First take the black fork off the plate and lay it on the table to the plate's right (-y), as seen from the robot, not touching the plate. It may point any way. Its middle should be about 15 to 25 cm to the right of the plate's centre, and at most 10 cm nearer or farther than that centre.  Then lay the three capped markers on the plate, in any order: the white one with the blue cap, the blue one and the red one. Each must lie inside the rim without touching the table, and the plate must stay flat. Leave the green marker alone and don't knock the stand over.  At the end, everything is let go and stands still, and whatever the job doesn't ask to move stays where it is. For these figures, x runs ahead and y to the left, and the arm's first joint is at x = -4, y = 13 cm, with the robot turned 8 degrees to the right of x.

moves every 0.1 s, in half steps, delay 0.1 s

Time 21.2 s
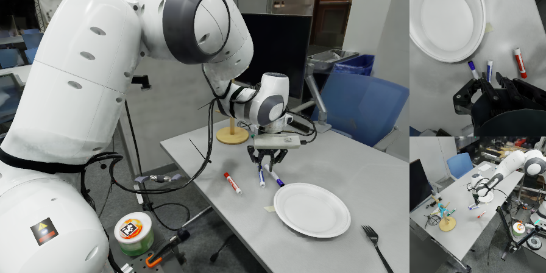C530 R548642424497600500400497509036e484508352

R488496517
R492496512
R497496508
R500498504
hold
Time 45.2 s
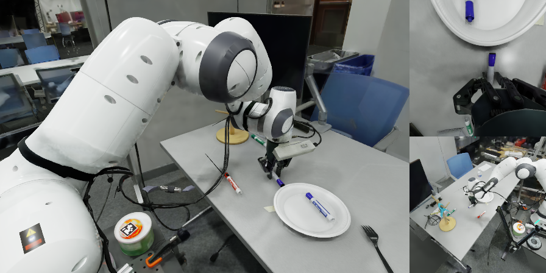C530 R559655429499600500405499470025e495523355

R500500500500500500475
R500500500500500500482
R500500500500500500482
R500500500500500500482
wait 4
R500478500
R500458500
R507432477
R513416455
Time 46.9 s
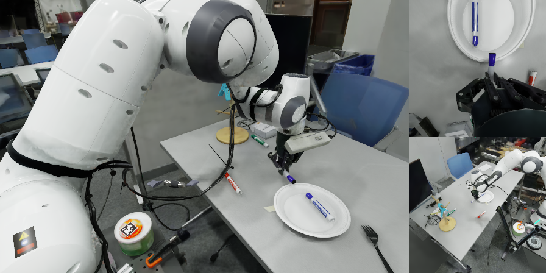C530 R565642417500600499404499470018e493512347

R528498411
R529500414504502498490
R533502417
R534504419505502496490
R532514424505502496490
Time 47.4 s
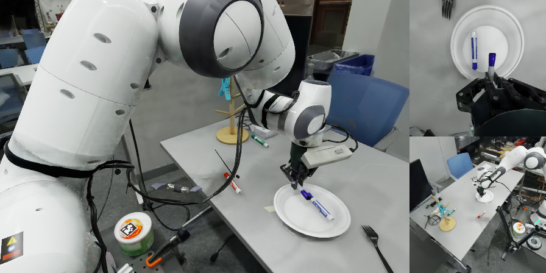C530 R571642396498600498404497472018e495508339

R528522435505500496490
R524526447505500496490
R520524462505500496490
R516526482505500496490
R514530496505500496490
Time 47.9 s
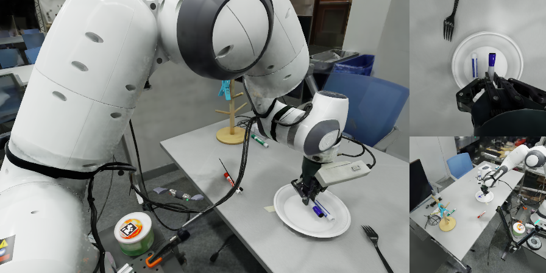C530 R574646384498600498404497473018e497507335

R512532508505498496490
R514534511505498498490
R515536513505498496490
R517536512505500496490
R518532511505500496490
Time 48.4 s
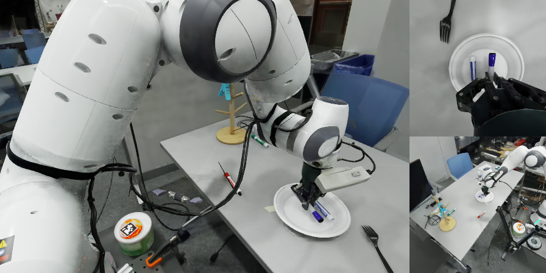C530 R573649383498600498404497473018e497508335

R518530511505500496490
R519528513505500496490
R519522513505500496490
R521520512505500496490
R522516514505500496490
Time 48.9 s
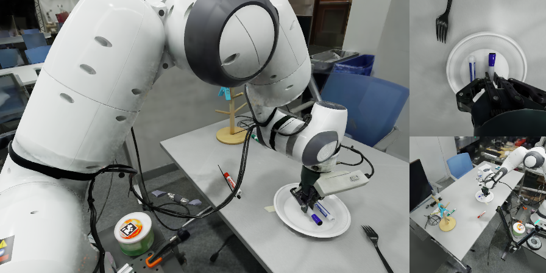C530 R573651383498600498404497473018e499510335

R522516514505500496490
R522516514505500496490
R522516514505500496490
R518514511
R513512509
R508506507
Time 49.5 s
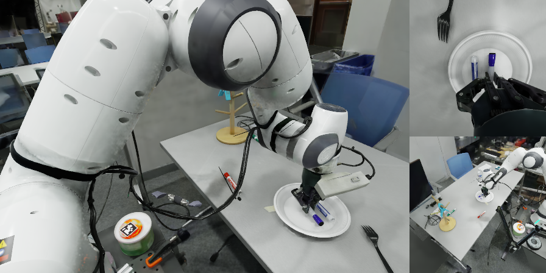C530 R575653384499600499404499473018e499511335

R504500505
R502498504
R500496500
R497496499
R497498497
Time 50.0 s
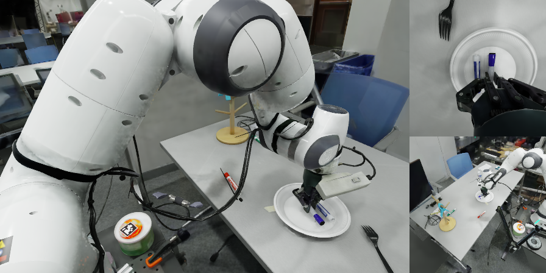C530 R576653385500600500404500473019e501512335

R497498497
R496498495
R496498495
R497498497
R497498497
R497498497
R497498497
R497498497
R497498497
R497498497
R497498497
R497498497500500500514
R497498497500500500512
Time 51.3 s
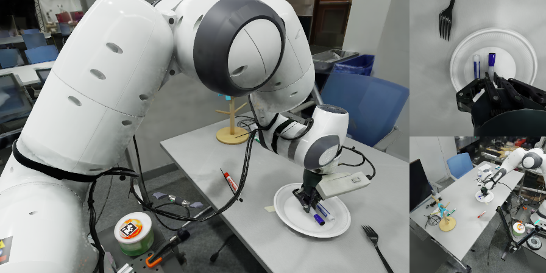C530 R576653385500600500404500473019e501512335

R497496499500500500512
R497496499
R500496500
hold
hold
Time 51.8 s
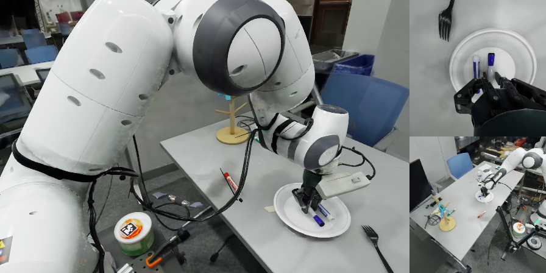C530 R576653385500600500404500473031e500511335

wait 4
R500478500
R500458500
R474438516
R448426530498498501500
R423442543498496501518
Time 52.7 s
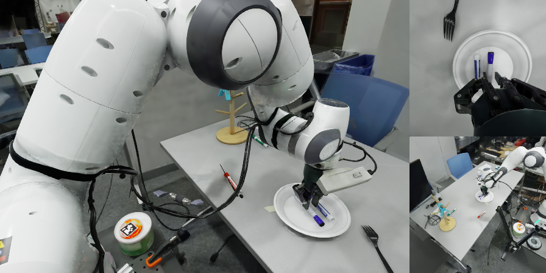C530 R575647387500600501404500472031e497508334

R410460549498496501518
R406478549498496501515
R408492548498498501505
R414496548
R419498550499498498500
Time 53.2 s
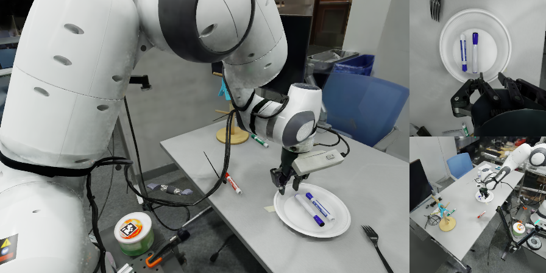C530 R557642396498600500405498469048e490502336

R423498552
R424498554
R424498556502498495500
R424498556502498495500
R425498558504498494500
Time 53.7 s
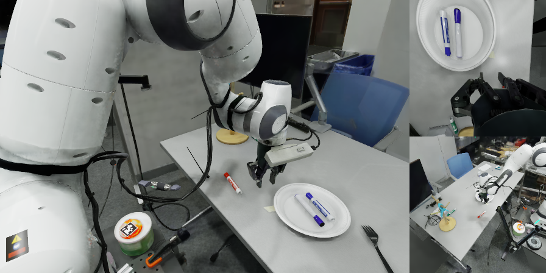C530 R543642405497600498406497467048e485499339

R425498558505498496500
R429498556505498496500
R437498550
R449498543
R459500536503500497500
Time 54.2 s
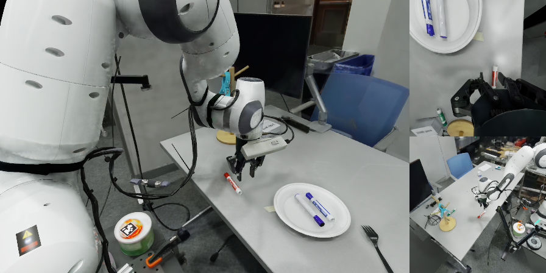C530 R528641414498600499406498465048e480498342

R473500528
R480500524
R484500523
R486498522
R486498522503500497500
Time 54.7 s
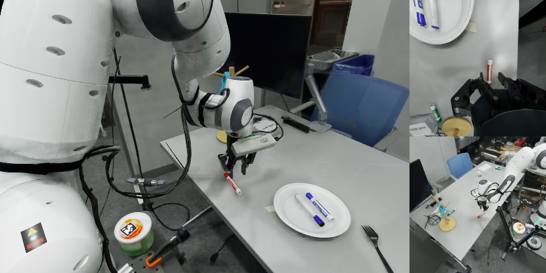C530 R522642418498600498407497464048e478497344

R486498522
R486500522
R488500521
R492500517
R496500515
